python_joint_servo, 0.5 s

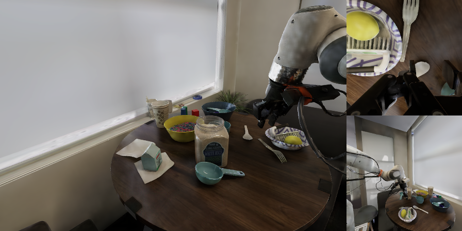R joints 20 -23 -13 -140 -19 128 50, 475 22 109, 22 -13 -97, 52 85 1, 42. Camera 293 622 393, 68 -62 -38, -70 -71 -8
arm.servo_j([0.350, -0.402, -0.221, -2.445, -0.325, 2.235, 0.873])
arm.gripper.move(0.042)

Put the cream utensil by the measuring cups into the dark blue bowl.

arm.servo_j([0.329, -0.560, -0.123, -2.585, -0.353, 2.183, 1.045])
